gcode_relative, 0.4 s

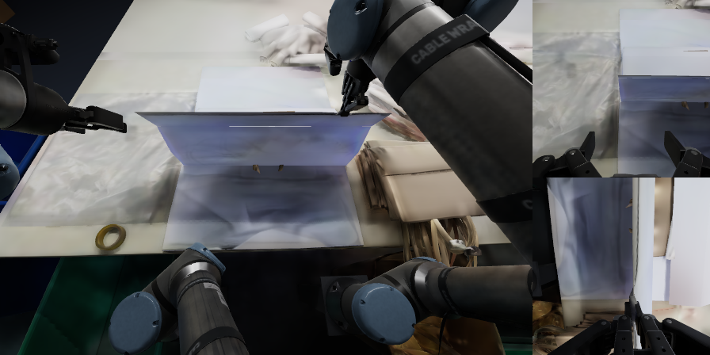R 485 -242 358, -4 0 -100, 100 -2 -4, 8. L 375 331 423, 49 -2 -87, -2 -100 1, 87. Camera 74 -7 751, 47 -2 -88, -3 -100 1

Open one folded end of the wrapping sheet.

T1 G91 G1 X-22.6 Y0.5 Z-3.3 A0.0 B0.9 C0.0 S0.0
